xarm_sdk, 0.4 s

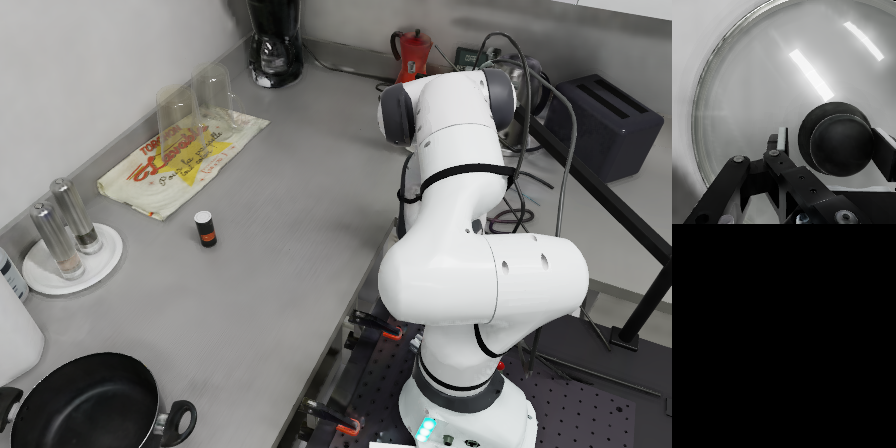R 36 -441 -143, -17 14 -98, 59 81 2, 63. Camera -7 456 984, 29 -64 -71, -91 -41 0
arm.set_servo_cartesian([35.8, -440.7, -143.3, 179.0, -12.6, 144.2])
arm.set_gripper_position(613)

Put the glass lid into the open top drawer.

arm.set_servo_cartesian([40.3, -437.4, -126.4, 179.5, -14.7, 146.3])
arm.set_gripper_position(615)
